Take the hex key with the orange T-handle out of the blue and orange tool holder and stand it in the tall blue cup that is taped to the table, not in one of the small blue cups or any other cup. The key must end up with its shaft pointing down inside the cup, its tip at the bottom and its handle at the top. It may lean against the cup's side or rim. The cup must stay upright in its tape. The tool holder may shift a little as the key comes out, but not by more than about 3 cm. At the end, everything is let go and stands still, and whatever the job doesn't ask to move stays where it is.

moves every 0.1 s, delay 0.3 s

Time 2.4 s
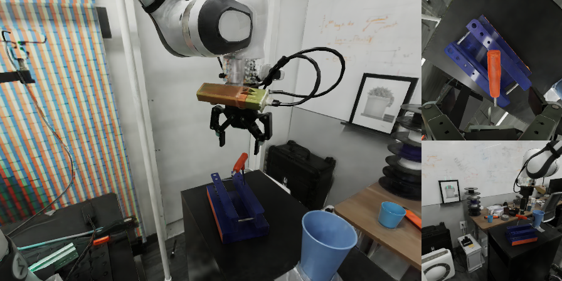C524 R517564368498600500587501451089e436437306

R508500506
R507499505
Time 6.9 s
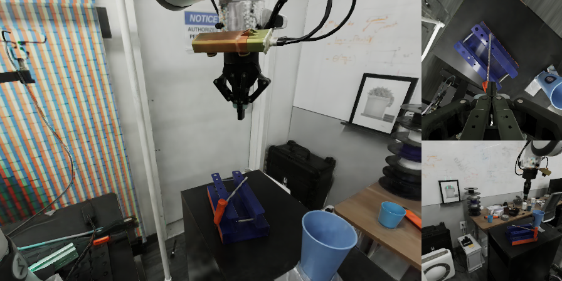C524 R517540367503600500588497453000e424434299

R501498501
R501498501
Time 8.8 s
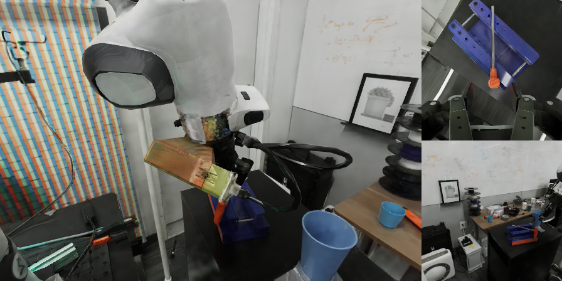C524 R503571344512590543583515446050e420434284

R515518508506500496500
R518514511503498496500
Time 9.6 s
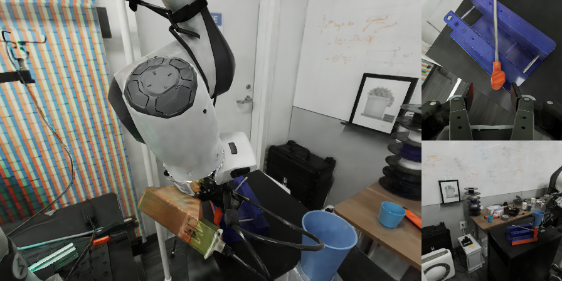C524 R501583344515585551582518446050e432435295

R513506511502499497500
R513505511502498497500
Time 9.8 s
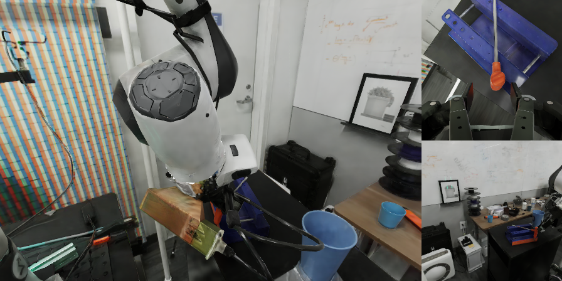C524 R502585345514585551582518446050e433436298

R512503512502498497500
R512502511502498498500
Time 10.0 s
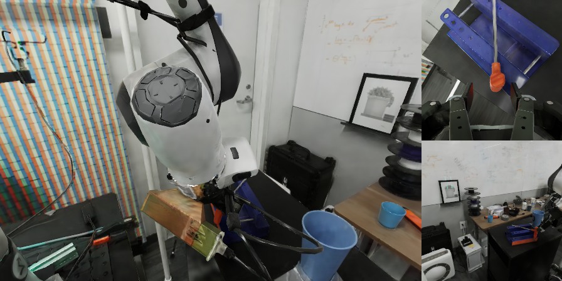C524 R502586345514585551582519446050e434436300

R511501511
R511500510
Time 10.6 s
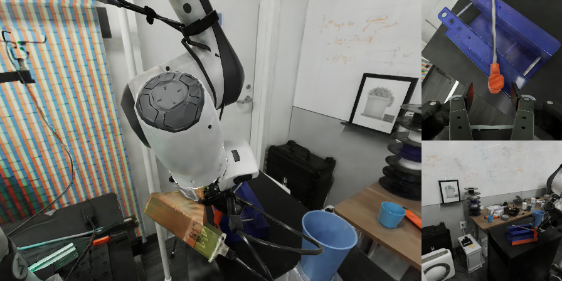C524 R503587346514585551582518447050e435437303

R504501502
hold
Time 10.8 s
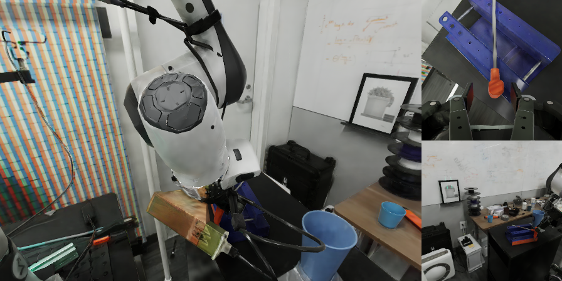C524 R504587347515584552583518447050e435437303

hold
hold
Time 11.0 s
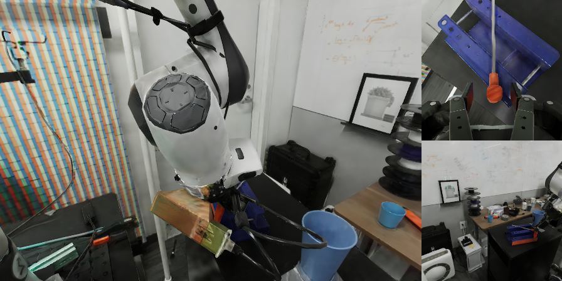C524 R505587348515584552583518447050e436437305

R499498500
R498498500
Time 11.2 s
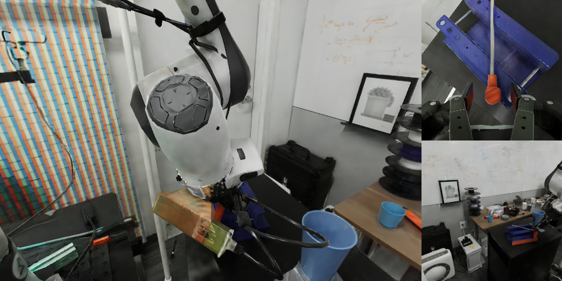C524 R505587348515584552583517447050e436437306

R498498500
R498498500
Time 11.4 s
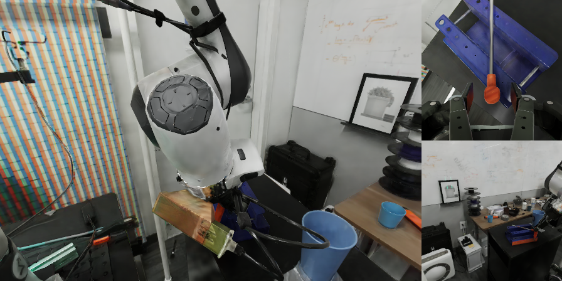C524 R506587348515584552583517447050e436437306

R498498500
R498498500
R498498500
R498498500
R498499500
R498499500
R498500500
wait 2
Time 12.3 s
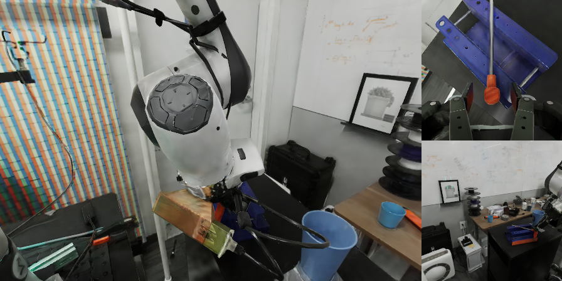C524 R506587348515584552583518447050e436437305

hold
hold
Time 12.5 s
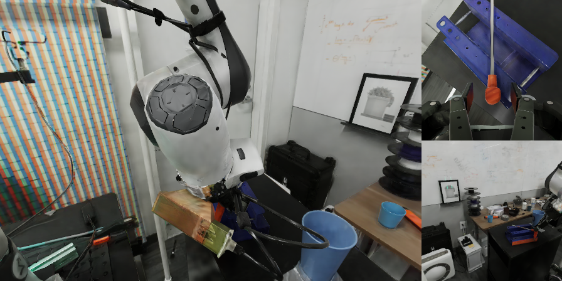C524 R505587348515584552583518447050e436437305

hold
R500501500500500500495
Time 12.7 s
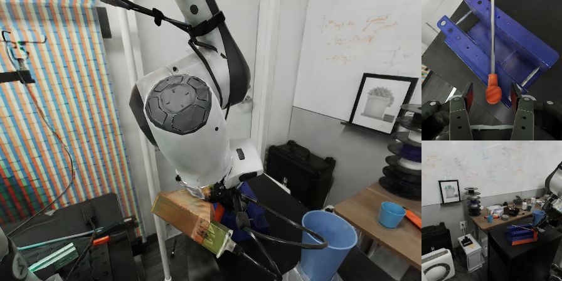C524 R505587348515584552583518447050e436437305

R499503500499500500495
R499503500499500500493
R498504500
R499504500499500500495
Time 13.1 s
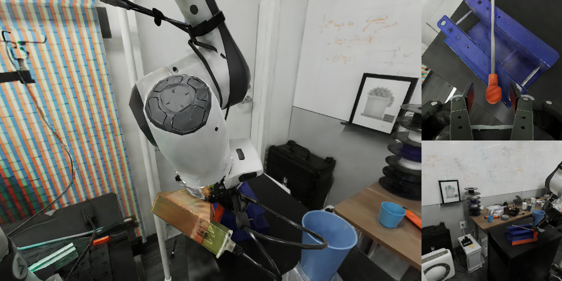C524 R505587348515584552583518447044e436437305

R499504499
R499504499499500500460
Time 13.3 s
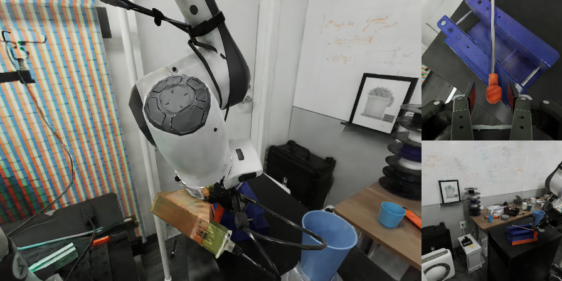C524 R505587348515584552583518447041e436437305

R500504500499500500462
R500504500499500500465
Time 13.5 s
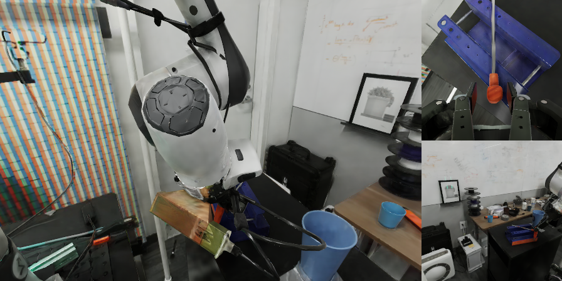C524 R505587348516584552583518447039e436437305

R500504500499499500475
R500504500499499500482
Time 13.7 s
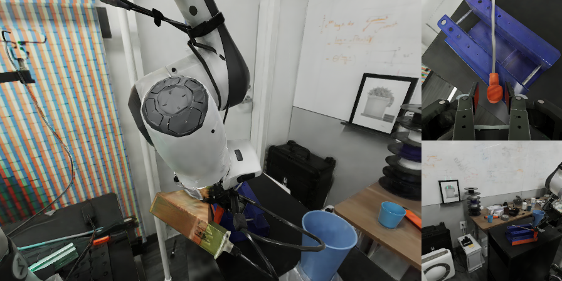C524 R505587348516584552583518447031e436437305

R500504500499499500482
R500503500499500500482
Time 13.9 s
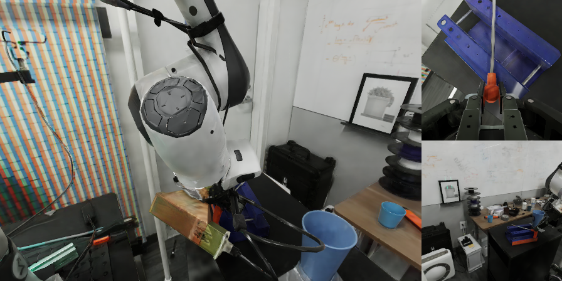C524 R505587348516584553583518447019e436437305

R500503500
R500501500
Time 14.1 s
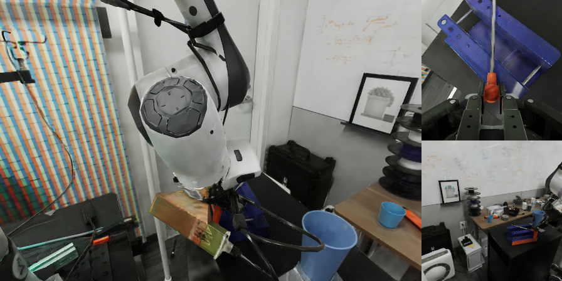C524 R505587348516584553583518447019e436437305

R500498499
R499491499
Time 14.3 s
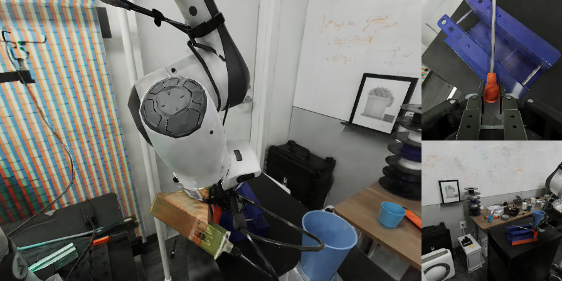C524 R505587348516584553583518447019e436437305

R499484498
R499471497496500502490
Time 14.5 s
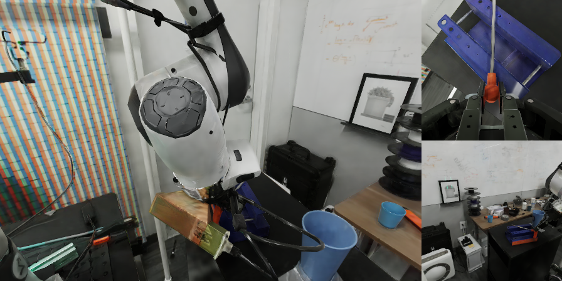C524 R504587348516584553583518447019e436437305

R499458496495500502490
R501444496490501504490
R502434497487502505490
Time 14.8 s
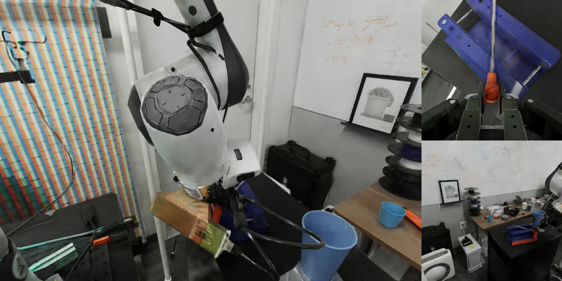C524 R504587348514585551583517448019e435437303

R505430494484502506490e439494446
R509426489479503506490e438496462
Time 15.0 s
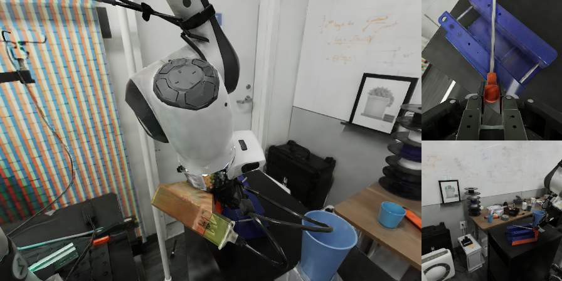C524 R505583347511588546584517448019e432436298

R511426484475503508490e445497477
R515428479471504508490e457498490
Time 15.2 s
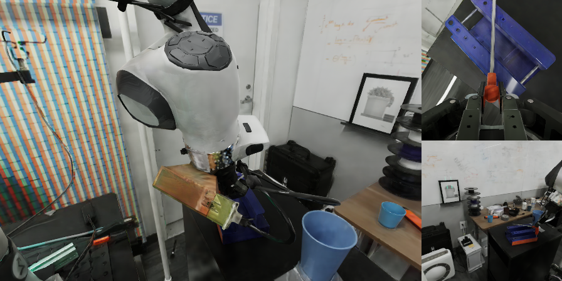C524 R505577348507590542584517449019e428435293

R522432476469504508490e474499502
R527439477470505506490
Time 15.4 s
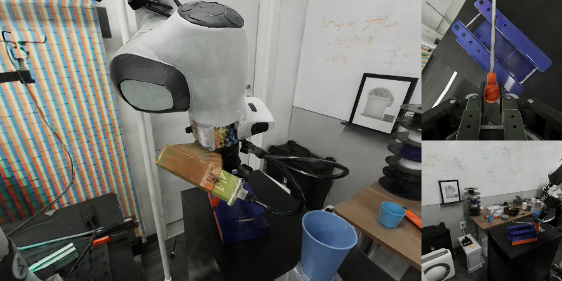C524 R504570349502593536584518449019e423434289

R529450483473504506490
R529459487474503506490
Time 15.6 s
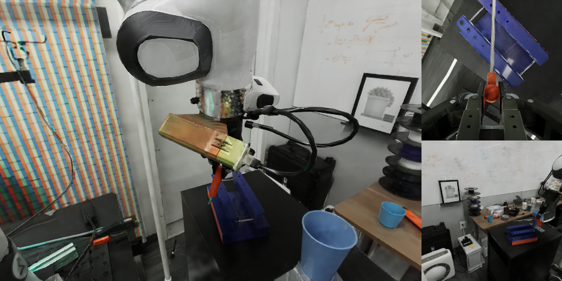C524 R505563348498597525584516448019e419434288

R531466490474503507490
R534470492473503507490
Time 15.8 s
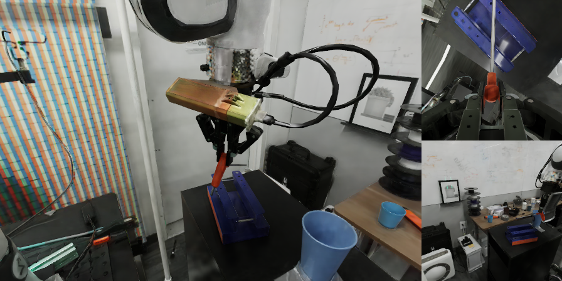C524 R507553345493599509583511446019e417434290

R537472494473503507490
R539473496473502506490
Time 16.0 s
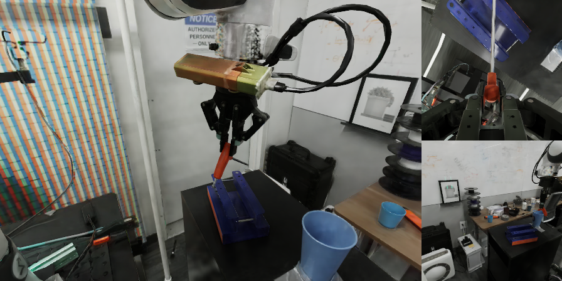C524 R508549344489599501583509445019e419434292

R540474498473502506490
R539475499473502506490
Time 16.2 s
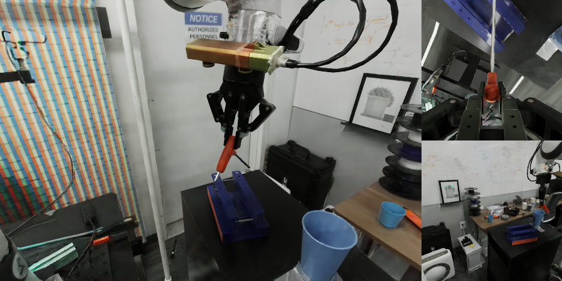C524 R510545344484598489583507445019e424434296

R538477501475502505490
R536479502477502503490
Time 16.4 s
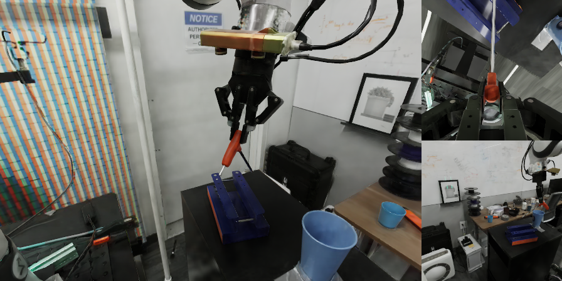C524 R513543343479595477583505445019e431436301

R534480501480502501490
R528482499485503499490
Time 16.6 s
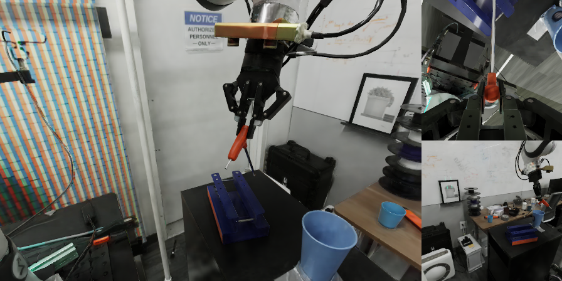C524 R516540344474591466584504445019e438438307

R525482498487503498490
R523481496487503498490
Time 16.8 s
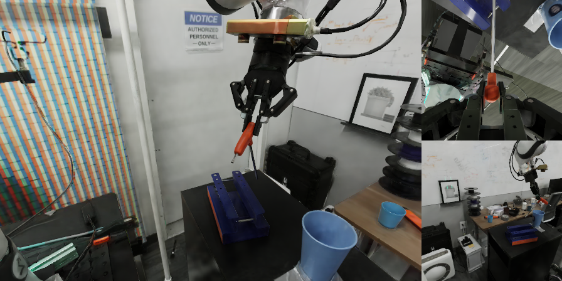C524 R520539345470585456584502446019e446442313

R523480496487502498490
R523481497486502497490
